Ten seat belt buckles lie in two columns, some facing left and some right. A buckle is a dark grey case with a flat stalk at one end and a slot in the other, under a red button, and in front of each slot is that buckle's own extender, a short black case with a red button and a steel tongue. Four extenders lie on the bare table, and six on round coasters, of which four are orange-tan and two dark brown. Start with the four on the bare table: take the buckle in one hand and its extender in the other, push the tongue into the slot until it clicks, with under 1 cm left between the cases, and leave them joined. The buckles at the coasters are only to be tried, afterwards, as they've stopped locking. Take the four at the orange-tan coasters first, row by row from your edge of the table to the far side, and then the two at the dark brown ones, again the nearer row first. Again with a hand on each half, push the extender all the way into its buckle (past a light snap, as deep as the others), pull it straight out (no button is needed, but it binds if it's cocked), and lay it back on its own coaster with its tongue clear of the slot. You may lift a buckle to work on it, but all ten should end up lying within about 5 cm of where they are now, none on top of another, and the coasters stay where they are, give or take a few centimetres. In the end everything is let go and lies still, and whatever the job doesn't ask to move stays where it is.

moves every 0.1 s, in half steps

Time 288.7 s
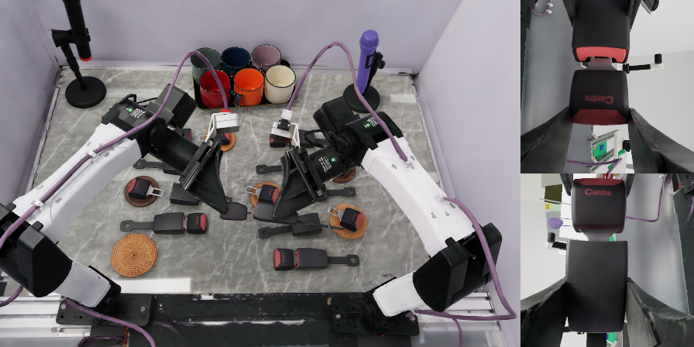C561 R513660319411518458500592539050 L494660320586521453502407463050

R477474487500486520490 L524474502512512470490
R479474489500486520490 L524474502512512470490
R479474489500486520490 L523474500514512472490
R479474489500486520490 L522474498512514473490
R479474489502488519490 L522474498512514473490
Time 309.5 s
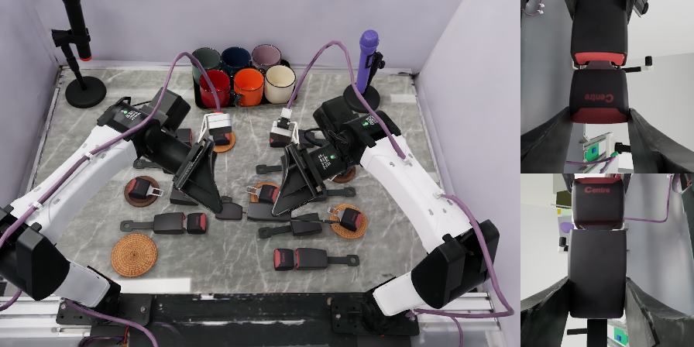C561 R513660320411516458502595532049 L492660320587516453500405468050

R528484474479508489490 L476466473489498499490
R528484474480508490490 L476466473489498499490
R500500500500500500490 L500500500500500500490
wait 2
R503498498
R503498498
R508498497494502495490 L493498498495498504490
R511498494492504493490 L489496496492496506490
R515498493488506491490 L484496492488494507490
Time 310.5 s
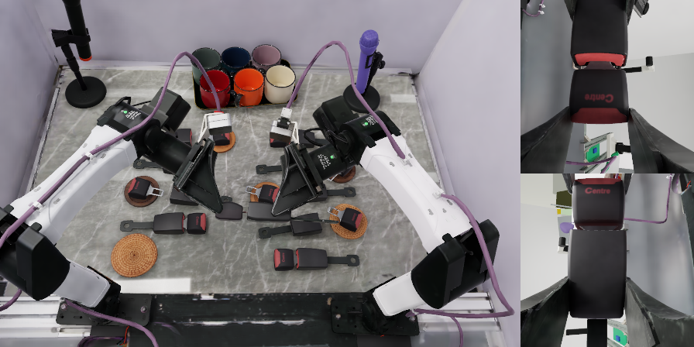C561 R513660321410515458501595532049 L492660320587516453500405468050

R520498490486508488490 L480494490486494508490
R523496487483508488490 L476492488485492509490
R526494485480508487490 L473490485483492511490
R528494484479510486490 L472490484481492512490
R531494481478510484490 L471490482480492513490
R528494481478510484490 L471490482480492513490
R528494481478510484490 L471490482480492513490
R528494481478510484490 L471490482481492512490
R528494481478510484490 L471490482481492512490
R528494481478510484490 L471490482481492512490
R528494481479510486490 L471490482481492512490
R528494481479508486490 L471490482481492512490
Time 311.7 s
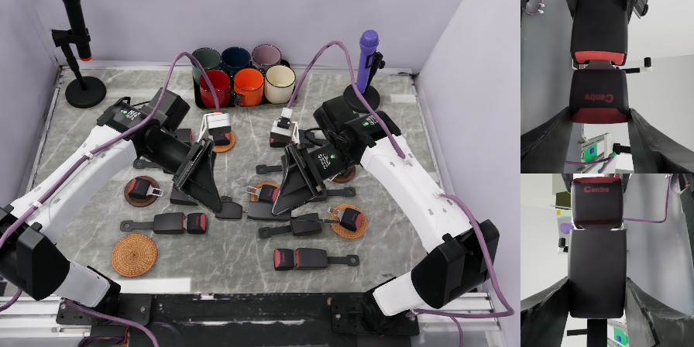C561 R513660321410516459502595532049 L492660320587516454501405469050

R528494481479508486490 L471490482481492512490
R528494481479508486490 L471490482481492512490
R528494481479510486490 L471490482481492512490
R528494481479508486490 L472490484483492511490
R516492478487502493490 L485490484494498505490
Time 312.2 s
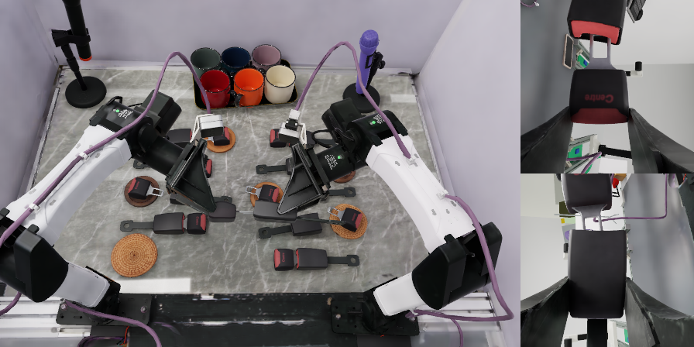C561 R516660321409518462509596525049 L489659319588517456507403478050

R507490479492500496490 L493494488
R503492488
R499492493 L502502503506500498490
R498496497 L505502506508500497490
L505502506508500497490
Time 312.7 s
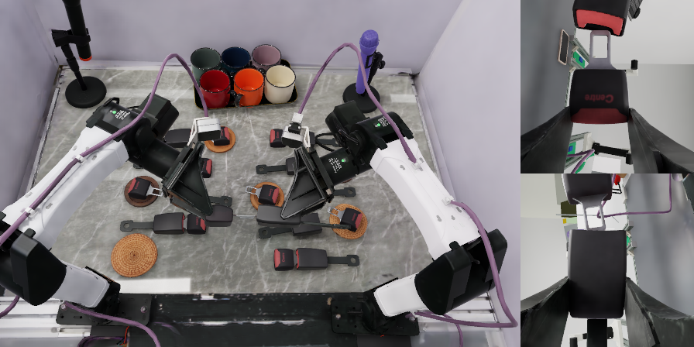C561 R517659318410519462510597523049 L488658317588517455508402480050

R497502502 L504502505
R498502504 L502502503
R498500504
R498500504
hold
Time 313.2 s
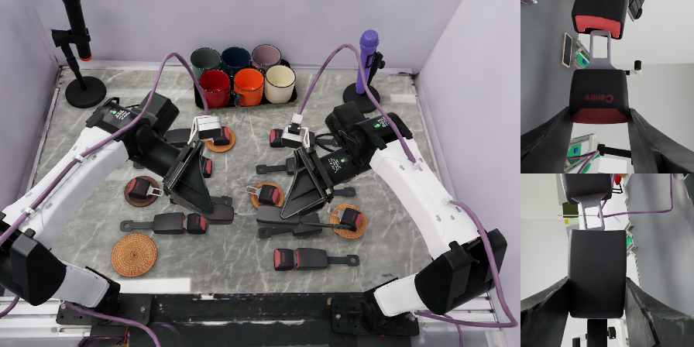C561 R517659318410519462511597522049 L488658318588517456507403477050

hold
hold
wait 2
R497512502502498499490 L492510506504496502490
R492526503508496497490 L486518511510494500490
R486554508518494491490 L467538520521486501490
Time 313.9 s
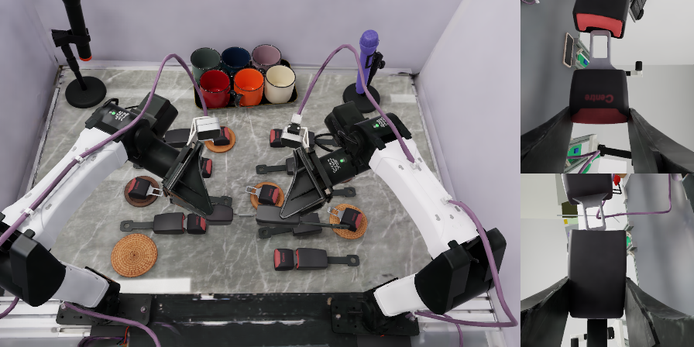C561 R517660319410519462511597523049 L487660318589518457508403476050

R480578513527492486490 L453556531534480502490
R483572513527494486490 L458548525531484501490
R477578520532494486490 L458552525535488503490
R471584525536492485490 L460556526539490505490
R472580522535492486490 L461556525535490506490
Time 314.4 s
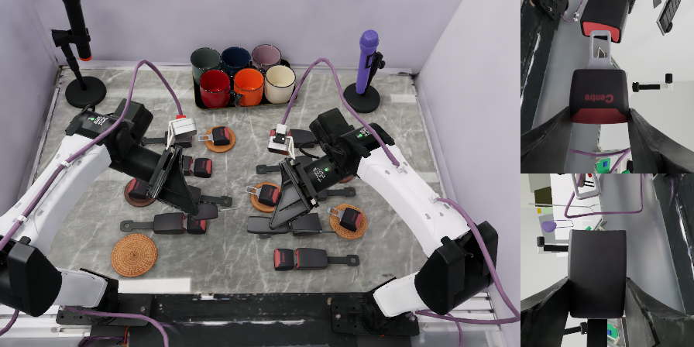C561 R513673319414530459514592537049 L479669323592525471513409461050

R465586527537492486490 L457560526536492507490
R463588531540494487490 L457558526542494508490
R463580531541494488490 L457558526537494509490
R458584530543494490490 L453562524539496511490
R454586533545494490490 L450562524541498511490
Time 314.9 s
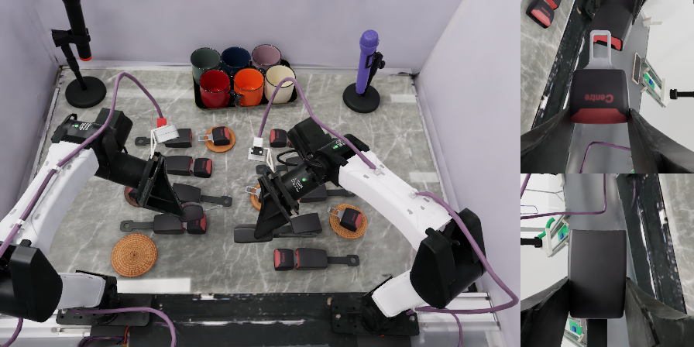C561 R507687321419542460515583554049 L472680328592535483520419445050

R457578533544496491490 L453558521539500511490
R451578535545496493490 L449562516540502512490
R445578537549498495490 L447562516542504515490
R450570536546498497490 L450556514538504513490
R443572534549500498490 L447558510539506515490
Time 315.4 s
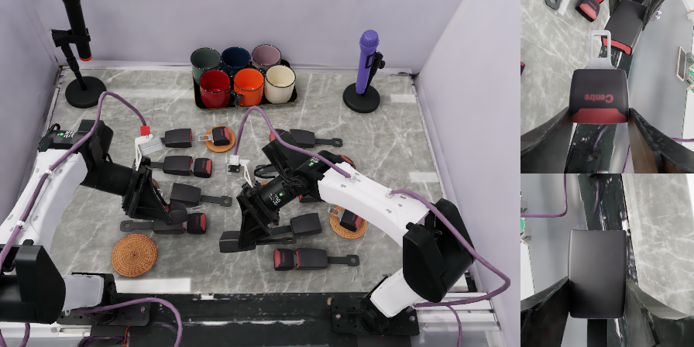C561 R499701322423552464514570570049 L463690331590544493527434430050

R438570538553502500490 L445562510541508517490
R443560537550502502490 L451556508537508515490
R435558537552502505490 L446558506539510518490
R428556541555504508490 L444562506543514520490
R437546539550506509490 L451552502536512517490
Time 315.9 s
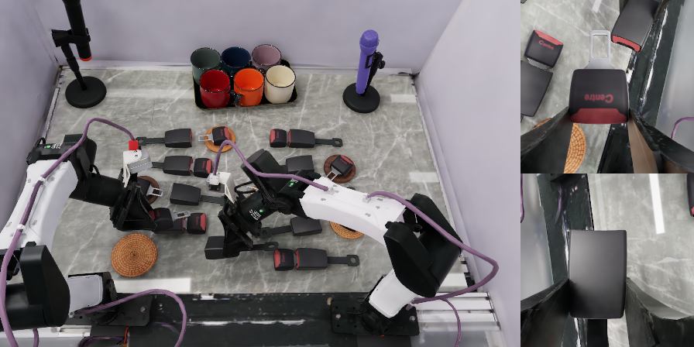C561 R490714322425560473511553584049 L454701332585552501531452418050

R427544533553506512490 L446558499539516518490
R421540536558508516490 L444562496542520521490
R431526538551510516490 L452552494533518517490
R425524530553510520490 L450554488536522520490
R420518531556514523490 L448558485537524522490
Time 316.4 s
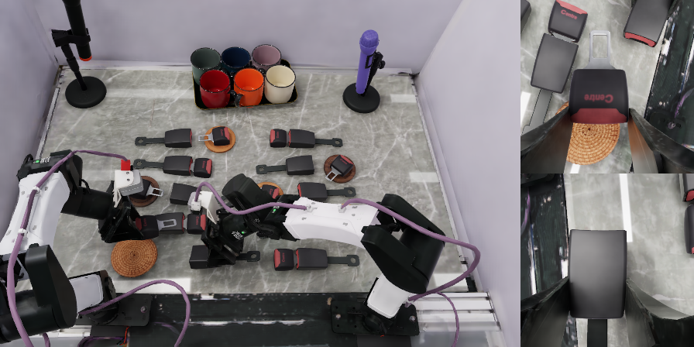C561 R481724320423562483507534594049 L445711330580560507529472408050

R432506533548514523490 L458548485529520518490
R429502522551514526490 L454552477529522521490
R430492524550516532490 L455550474530526522490
R435484527546518530490 L459548473525522519490
R441478525540518529490 L466540476521522517490
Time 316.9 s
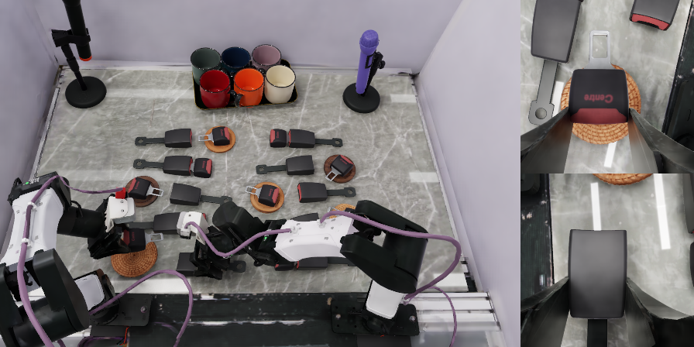C561 R473731317419558495506516598049 L437721326573567511523491403050

R448468528538518529490 L473532478518522514490
R457476533531518527490 L479534483512516509490
R464488533526514523490 L489536486506512505490
R471488535519514518490 L494528492502510503490
R476490534518512517490 L496526495498508501490
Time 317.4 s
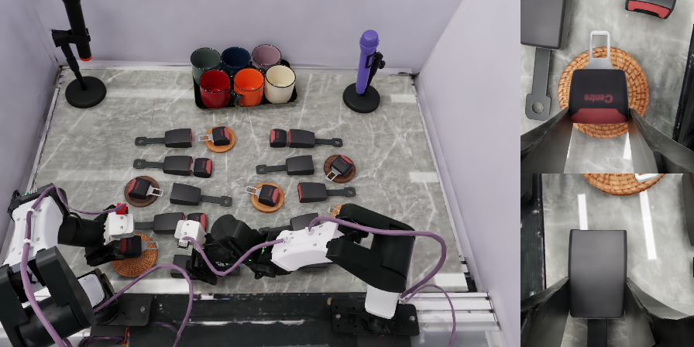C561 R470734317416554501508509599049 L434726325571570512517499401050

R476484531518512517490 L496524495
R478488530517512515490 L498526494
R479490529515510513490 L500522490
R482494526514510512490 L499522493
R486500524513510510490 L499520493
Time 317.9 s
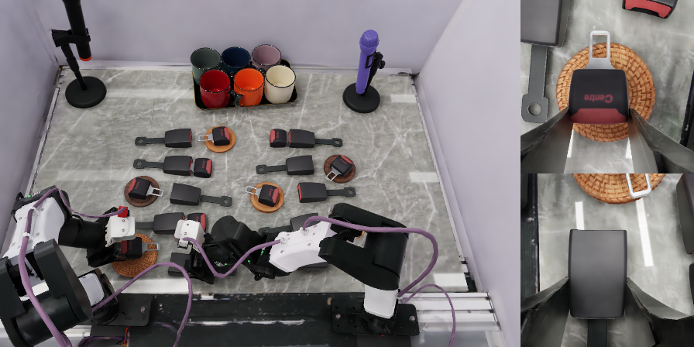C561 R469734318414550503508507599049 L434730325570570511516500401050

R488502524512510509490 L499518493
R492502522512510506490 L499514493
R493504521511510504490 L501512492
R496504521510510503490 L500510490
R497504520510510503490 L501508489
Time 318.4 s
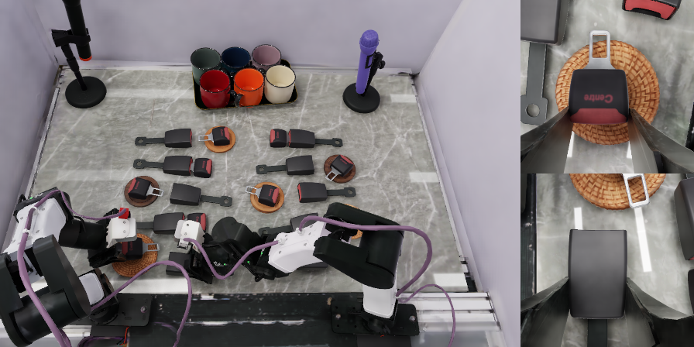C561 R467735318412548504508507599049 L434732326570570512516500401050

R497502520510510500490 L501504489496504498490
R499502518510510500490 L501504489496502498490
R499502518510510500490 L503504488494502499490
R499502518510510500490 L501502489493502498490
R499502518508510501521 L501502489496502498518
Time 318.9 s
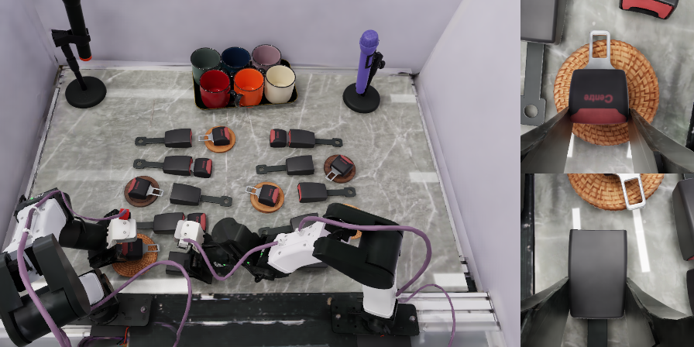C561 R467735318412548505509505599049 L434732325570570511516500401050

R501502517507508499521 L501500492496502498518
R501502514506506501520 L501498492496502498517
R497496510 L504498492
R494490505 L501500494
R494490502 L500498497
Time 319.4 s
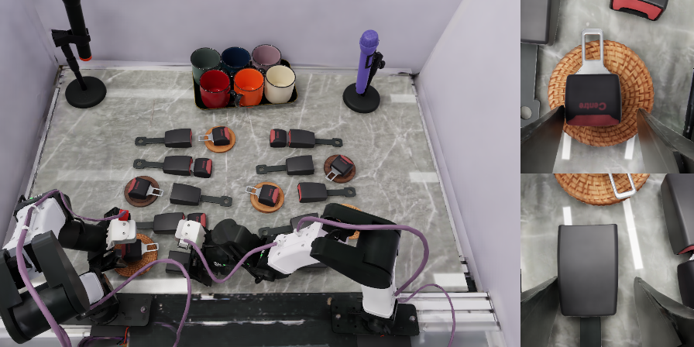C561 R468736320413549510512502599068 L434733324571570509514498401067

R494492499
R496494498
R496494498
R499496498 L498500504
L498500504
L498500504
L498500504
L498500504
L498500504
L498500504
L498500504
L498500504
L498500504
L498500504
R498466494 L497482510
R499434488 L497462515
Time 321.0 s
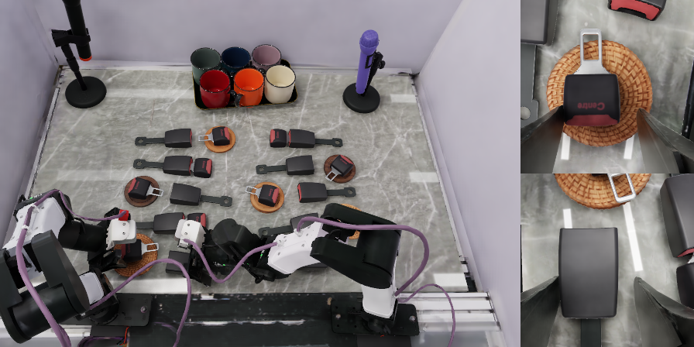C561 R468735320413548510512502599068 L434732324571570509514499401067

R500404490 L497446512
R495382494 L502436503
R506402501500504500500 L521446491494498495500
R524438504498506494500 L536454487493498491500
R559480510495510491500 L565466493491496489500
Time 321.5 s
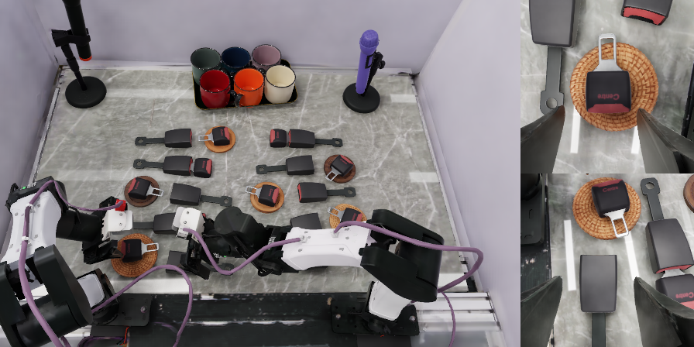C561 R468715319410543510511501599068 L434724327569571510513502401067

R582498518494512489500 L585468502493494485500
R580506519495510491500 L583472509496492485500
R587508524497510492506 L585478515497486482507
R584504521498508494506 L588486516494484482507
R593510519498506494500 L598490515492486483506
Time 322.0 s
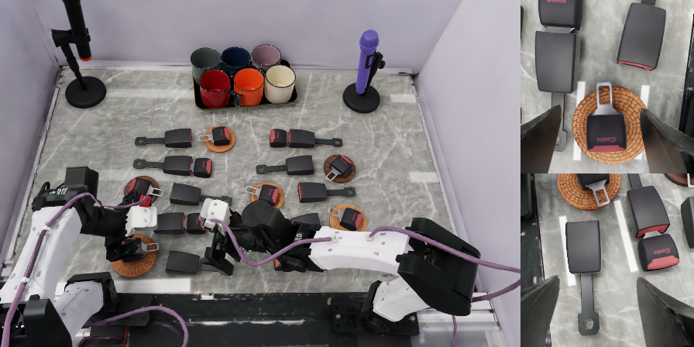C561 R482714324412545516518502598073 L448719328571570509511503401073

R597506521499506496500 L602488520494486482500
R594504521 L599488527494484482500
R593510516498504494500 L594490531495482484500
R594512513498502494500 L594492533497482487500
R594518511497502492500 L594494536499482488500
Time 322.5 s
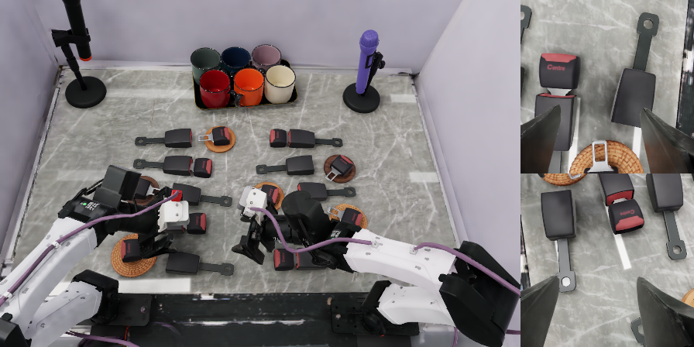C561 R500711330412543522525500597074 L466717329576565508511500401074

R594520511497502492500 L592494537500482490500
R596522509495500491500 L593494539503482490500
R596524507494500492500 L596490539506484488500
R594526503494498492500 L596484539507486487500
R591530500491496492500 L601476543511486484500
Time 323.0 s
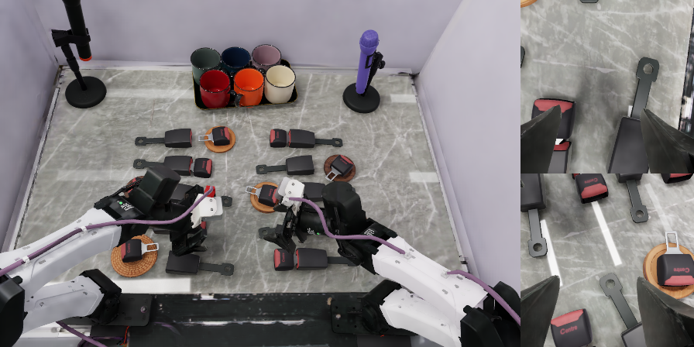C561 R518710336414542530532498595074 L482720331575566507514495401074

R590530496489496493500 L607468546514486482500
R586532494489494493500 L612458550517488479500
R587532491489494496500 L613454552516488478500
R585530490489492496500 L615454550516488478500
R583528489489492499500 L614456546516490478500
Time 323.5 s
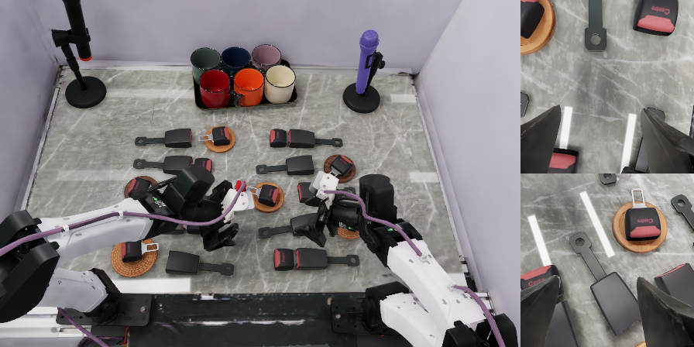C561 R537713342417544535538497593074 L498721335576564510517495402074

R578520490490492500500 L616458542514490476500
R575510495494490502500 L615458540514490476500
R572506498495490504500 L615458540513490477500
R570506496495490506500 L615458538513492477500
R569504495496490508500 L617458536512492476500
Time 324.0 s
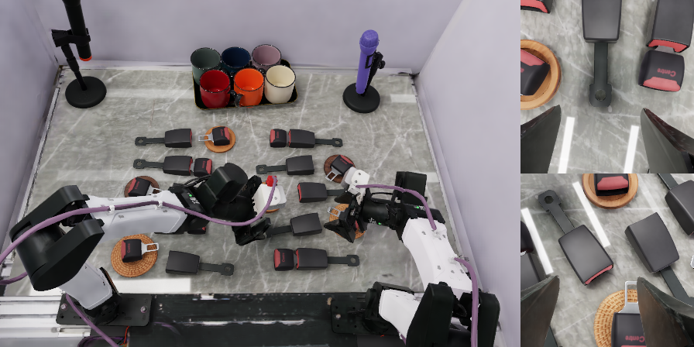C561 R555716346420547537541498591074 L515721340578561513519497402074

R566502494496492508500 L614460533512492476500
R558502493497492510500 L607468531512492476500
R545500490500494510500 L595472528513494477500
R533500487499494511500 L582472525511494479500
R523498487497496512500 L573470522511494479500
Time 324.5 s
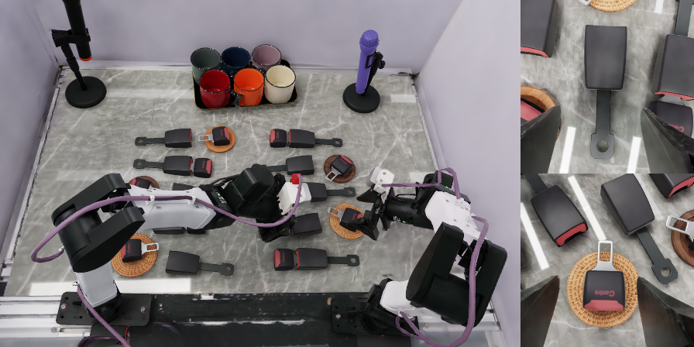C561 R570719349421548538542496591074 L529724343579559516521498402074

R515494491497496512500 L566466520510494480500
R507494492495498514500 L558468516510496480500
R500494490495500514500 L550470512510496480500
R497494490493500513500 L544474511510496480500
R498494491493502513500 L541476511508496481500
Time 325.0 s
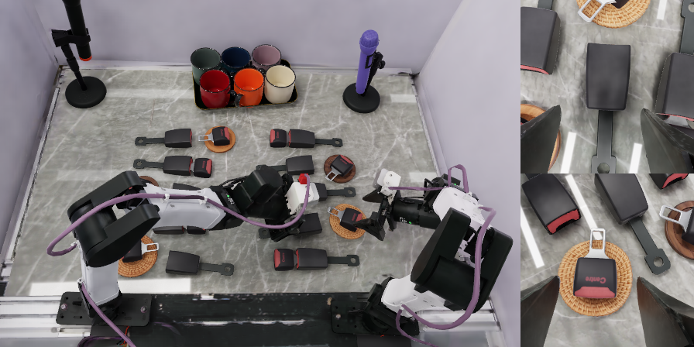C561 R573721349420547538540494591074 L534725344581557518522499402074

R499494493491502515500 L543476510508498481500
R501496492491504515500 L541478511508498481500
R497492492491502515500 L540470509508498481500
R493490491491502515500 L537464509508498481500
R489488489491502515500 L536458507508498481500
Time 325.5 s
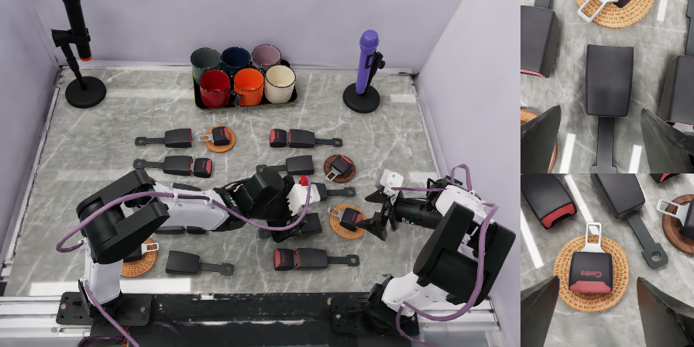C561 R575722350421547539541494591074 L535728345581556518523498403074

R489488489491502515500 L533456507509498483500
R489488489491502515500 L532458506509498483500
R489488489491502515500 L532460506509498483500
R489488489490502513500 L529462505508498484500
R490490490493502511500 L521470507506498488500
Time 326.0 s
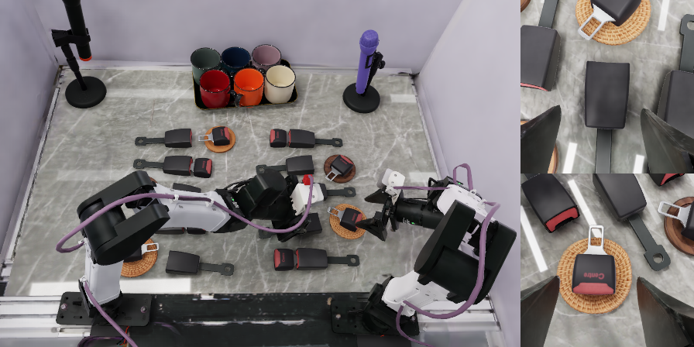C561 R574721349419545538542497591074 L539725345584551520523500403074

R491494492493500508500 L511482507504498492500
R494498495495500504500 L504492505
hold
L497502500
L496504498
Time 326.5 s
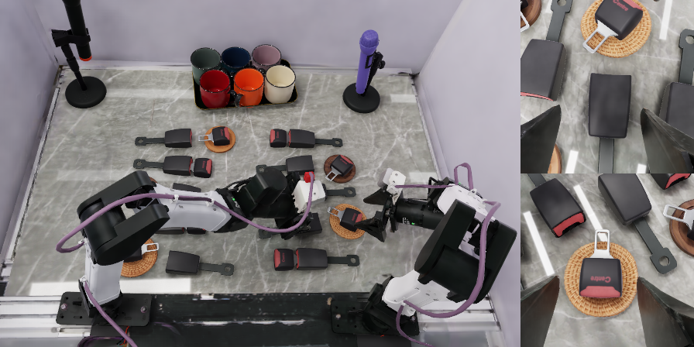C561 R573721348418543537542501591074 L540722346585548521524501403074

L496504498
L496504498
L496504498
L496504498
L496504498
L496504498
L496504498
R503516500 L498522491497508502500
R504532499502502499500 L498538484497514502500
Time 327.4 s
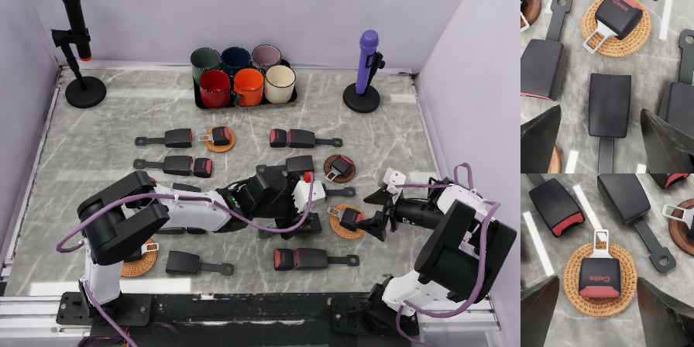C561 R574721349418543538542500591074 L540723346585548521523501403074

R503548498 L498554484497514502500
R498562494 L499568486498512504500
R498562494 L496570488500508503500
R500556497 L493566491501506502500
R500546497 L495552494503506500500
